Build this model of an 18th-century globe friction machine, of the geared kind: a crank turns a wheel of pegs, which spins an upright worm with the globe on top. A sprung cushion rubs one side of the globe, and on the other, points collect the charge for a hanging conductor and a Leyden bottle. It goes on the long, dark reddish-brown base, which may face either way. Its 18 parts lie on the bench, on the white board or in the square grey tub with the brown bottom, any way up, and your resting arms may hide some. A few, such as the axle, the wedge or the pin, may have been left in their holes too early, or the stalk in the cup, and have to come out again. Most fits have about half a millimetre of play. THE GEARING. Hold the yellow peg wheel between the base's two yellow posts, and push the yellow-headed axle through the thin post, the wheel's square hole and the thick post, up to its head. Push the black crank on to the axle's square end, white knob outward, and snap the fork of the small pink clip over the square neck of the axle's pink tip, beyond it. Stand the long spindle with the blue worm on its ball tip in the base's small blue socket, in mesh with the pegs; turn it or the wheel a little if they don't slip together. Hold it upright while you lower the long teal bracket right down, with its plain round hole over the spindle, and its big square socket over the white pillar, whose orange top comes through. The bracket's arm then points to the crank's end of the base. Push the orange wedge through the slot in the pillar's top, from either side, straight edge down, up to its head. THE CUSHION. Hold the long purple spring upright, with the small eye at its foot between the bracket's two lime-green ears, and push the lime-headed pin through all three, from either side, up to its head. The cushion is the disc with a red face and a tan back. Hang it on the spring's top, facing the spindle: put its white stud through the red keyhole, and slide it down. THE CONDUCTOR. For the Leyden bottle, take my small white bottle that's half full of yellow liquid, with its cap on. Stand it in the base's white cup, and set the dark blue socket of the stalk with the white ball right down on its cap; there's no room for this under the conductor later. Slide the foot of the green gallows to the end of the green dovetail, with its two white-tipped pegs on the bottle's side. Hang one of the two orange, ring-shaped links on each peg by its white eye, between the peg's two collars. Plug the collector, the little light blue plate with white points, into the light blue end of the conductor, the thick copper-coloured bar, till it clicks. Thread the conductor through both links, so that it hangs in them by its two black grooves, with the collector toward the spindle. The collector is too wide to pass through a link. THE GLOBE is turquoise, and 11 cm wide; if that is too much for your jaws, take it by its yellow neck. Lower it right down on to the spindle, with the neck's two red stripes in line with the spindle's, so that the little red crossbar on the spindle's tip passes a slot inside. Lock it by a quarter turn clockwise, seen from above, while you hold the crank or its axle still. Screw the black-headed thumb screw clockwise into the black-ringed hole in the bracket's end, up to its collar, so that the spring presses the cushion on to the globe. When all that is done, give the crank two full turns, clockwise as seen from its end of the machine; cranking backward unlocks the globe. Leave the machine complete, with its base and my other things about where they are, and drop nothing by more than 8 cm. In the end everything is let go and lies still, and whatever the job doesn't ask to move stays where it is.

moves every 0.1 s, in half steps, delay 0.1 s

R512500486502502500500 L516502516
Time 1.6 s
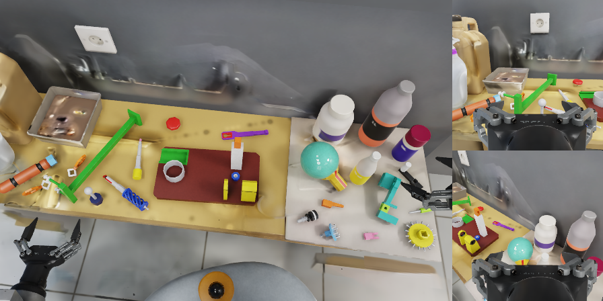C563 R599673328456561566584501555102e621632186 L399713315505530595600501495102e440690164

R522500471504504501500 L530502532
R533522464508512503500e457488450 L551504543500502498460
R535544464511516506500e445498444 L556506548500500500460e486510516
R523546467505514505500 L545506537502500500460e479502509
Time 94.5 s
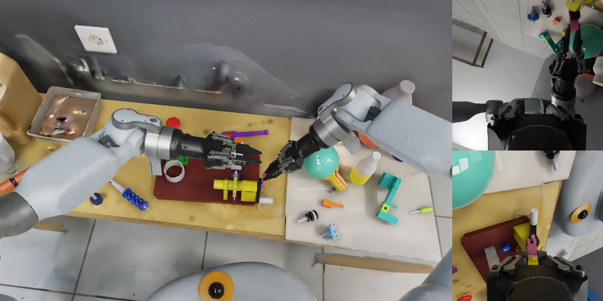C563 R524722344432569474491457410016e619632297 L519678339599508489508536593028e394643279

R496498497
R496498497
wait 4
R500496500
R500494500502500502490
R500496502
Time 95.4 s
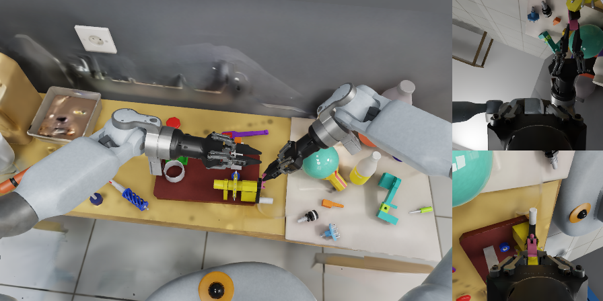C563 R523722344432568474492457410016e619632297 L519678339599508489508536593028e394643279

hold
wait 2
R502500500
R502502500500498500490
R502506498
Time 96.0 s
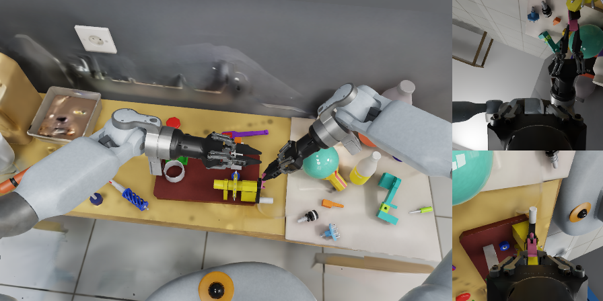C563 R523721344431568474492458410016e619632297 L519678339599508489508536593028e394643279

R502510498
R503512494
R501512494
R501508496
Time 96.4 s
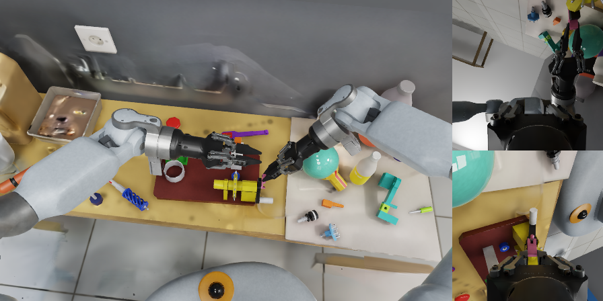C563 R523723344431568474493458410016e619632297 L519678339599508489508536593028e394643279

R501506496
R501504496
R501504496
R501504496
R501504496
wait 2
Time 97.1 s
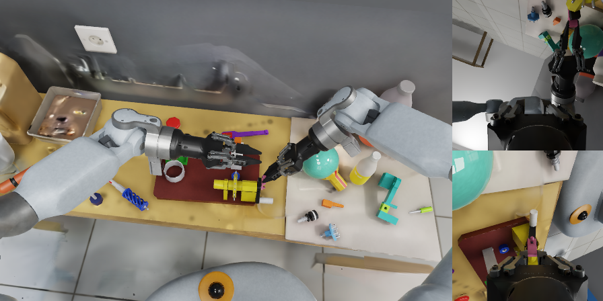C563 R523723343431568474493457410016e619633297 L519678339599508489508536593028e394643279

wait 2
R500504498
R500508498
R501510496498500502490
R501512496
R503510496
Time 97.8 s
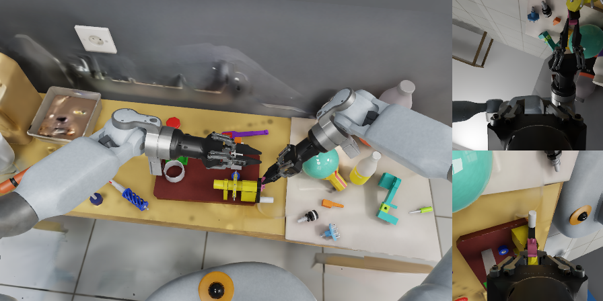C563 R523725342431567473493457410016e619633297 L519678339599508489508536593028e394643279

R501510496
R503508496
R502508498
R502508498
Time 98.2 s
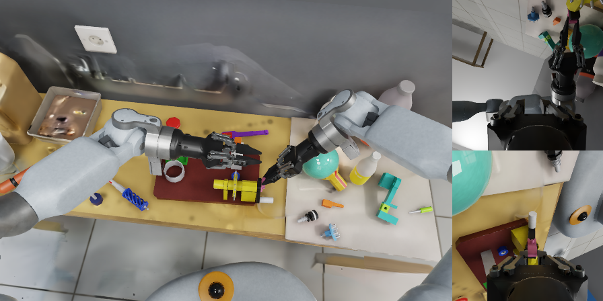C563 R523725342431567473494457410016e619633297 L519678339599508489508536593028e394643279

R502508498
R503508496
R501508496
R502508498
R502508498
R503508496
R503508496
R502508498
R502508498
R503508496
R502504498
R502500502
R502500502500500500514
R502500500500500500513
R502500500500500500510
hold
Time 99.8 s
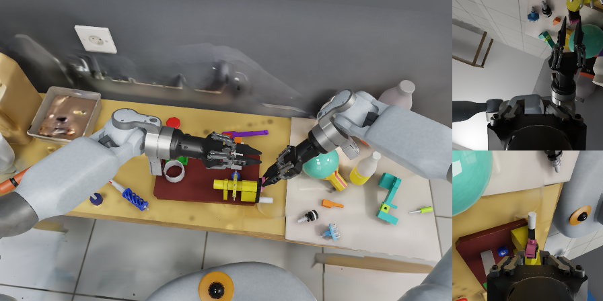C563 R523725342431567473494457410026e619633297 L519678339599508489508536593028e394643279

hold
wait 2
R507492505 L496500501495496503500
R513486508 L490500503489490507500
R522478513 L482500500484484510500
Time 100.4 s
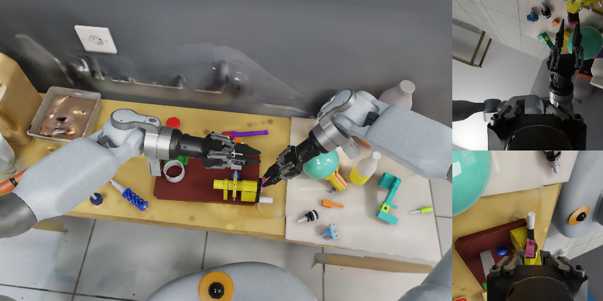C563 R524724342431567472494456410027e619633297 L518679340599509491505538592028e393643278

R526474514 L480500497482482512500
R520480513497508495500 L474500496480482513505
R511488512493514493500 L470504498478480513505
R503488506489518490500 L464508499476478515500
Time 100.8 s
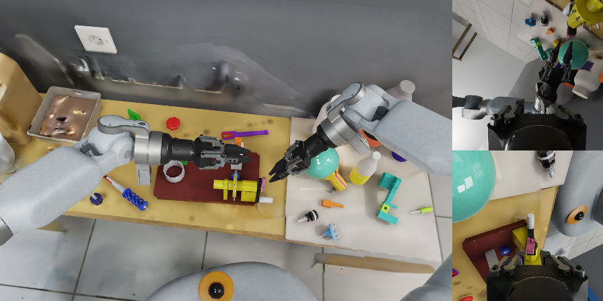C563 R528721344431568473490455412027e621631295 L512680341598518504487551585031e386639271

R501488504488522488500 L464510497476478515500
R497484506486528488510 L462510499476478515500
R495484503484530488510 L458514498476478515500
R494484501486530488507 L456516500476476515500
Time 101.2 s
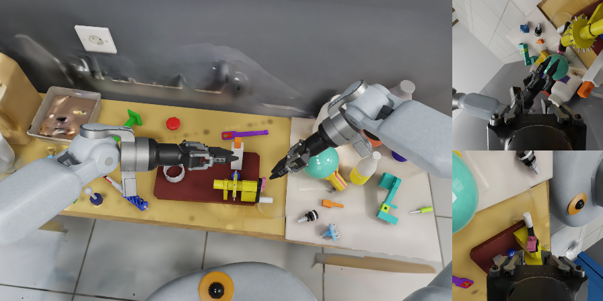C563 R529719345433571478469447421033e623629293 L503683342594531517466563570033e379635263

R490486501486532488500 L454518500476476515500
R488486496486532488500 L452520499476478513500
R491490495488532488500 L449522501476478513500
R497492495488532486500 L445528502476478515500
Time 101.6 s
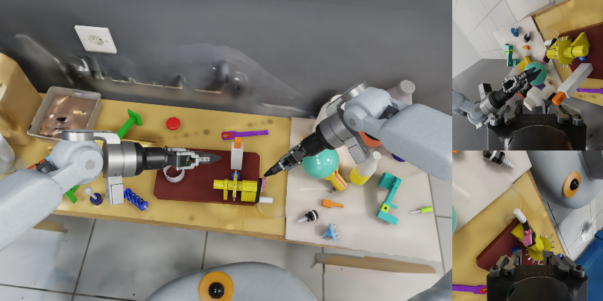C563 R526717346435574487446442439037e624624291 L492688344585545527448570550033e374631256

R495492493488532488500e501448496 L443526502476478515500
R495494491489532488500 L441528504476476515500
R493492491491534491500 L439530504476476515500
R494492487491534493500 L439532502476478513500e495468491
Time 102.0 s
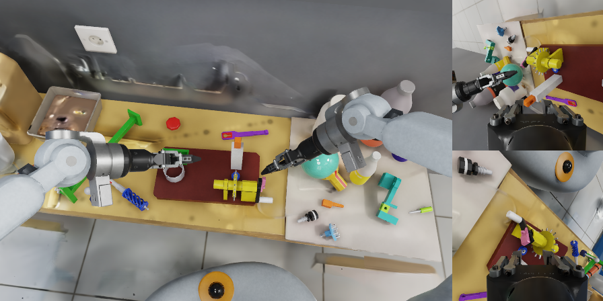C563 R526716346439579497428443461037e625615290 L479694345574559531434570525033e372628251

R494494485493532495500e513486478 L439530504476478513500e497466495
R495496489496520497500e506484487 L457522504486486510500
R502498486496520497500 L459520504487488508500
R506496489494530497500 L445530504478482511500
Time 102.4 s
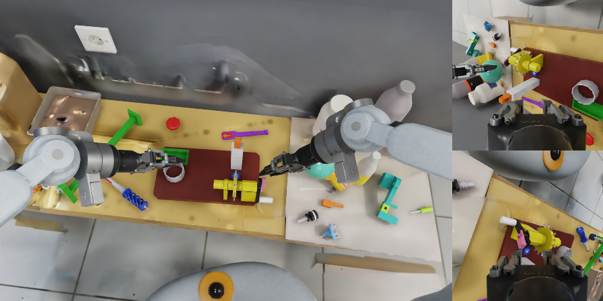C563 R525716344442581506419444480037e628613286 L469700345565569531426567506033e371623250

R504496486494520497500 L454520508484486510500
R506498487496520499500 L457520506487486508500
R512500488496530499500 L447530503481482509500
R510500483496522499500 L455524504485486508500e505476511
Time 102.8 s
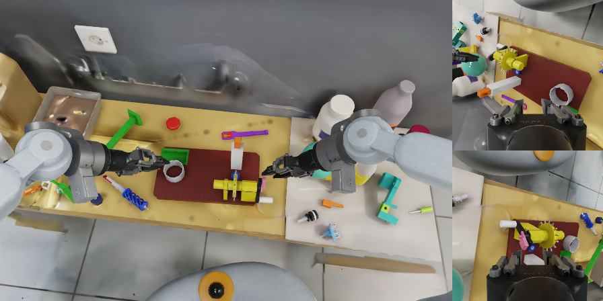C563 R527716343446583514416445499037e631614280 L458705346557577529422562487033e371621250

R513498482498522502500 L457522506484486510500e506476515
R522500485498530502500 L445530506480482511500
R517502480496522501500 L454522508485486508500
R523500481497522504500 L453524506483486510500
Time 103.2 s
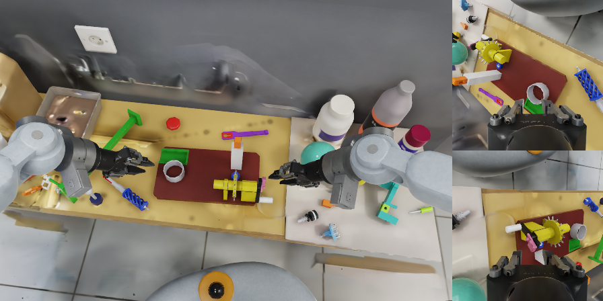C563 R532717340449583522418445516037e635617271 L448710346548584525421554471033e372618252

R535502481497530504500 L447530505478482511500
R529504480495524503500 L454524508485486508500
R531504478497524506500 L453524508484486510500
R551508479499532506500 L445530504478482511500
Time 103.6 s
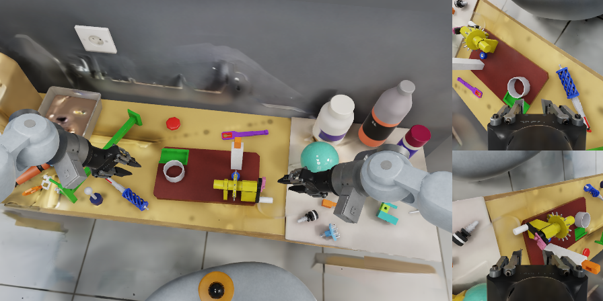C563 R538717337452582530423444531037e638621260 L438716347540590518422544455033e374616256

R540510477497522506500 L459522506485486508500
R540508477497520508500 L461522507485486508500
R556506477497526508500e504500416 L457528504481484509500
R551508479497526508500e500492429 L461524507484486510500
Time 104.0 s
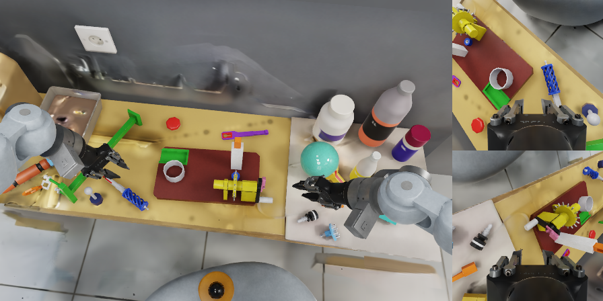C563 R548719333454580538433441545037e640625243 L429721347533594510426532441033e377616261

R553510479497522508500 L463526503483486510500
R562510476499524510500 L465530501479486509500e521520535
R561510480499524510500 L467528504481486507500e520524531
R562514478497524510500 L479524505485486506500
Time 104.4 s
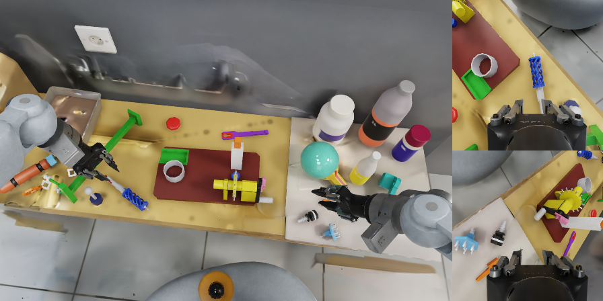C563 R559720329456578545446437556037e639624227 L421726347526597500431518430033e381617267

R566512479496524512500e488478442 L485524504485488508500
R572514478496524512500e487472448 L488524502485488508500
R576516476494524511500 L490524501487490506500
R576516478494524513500 L496522499487492504500
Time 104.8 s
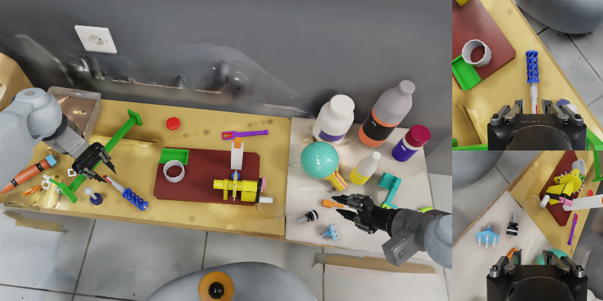C563 R572722325457575550462434565037e637621215 L418730348521597491437507423033e385620273

R575516480496524514500 L501520496487494504500
R548512487497514508500e494482485 L500512498494496503500
R548512487497514508500e497478494 L500504500
R559512484496516514500
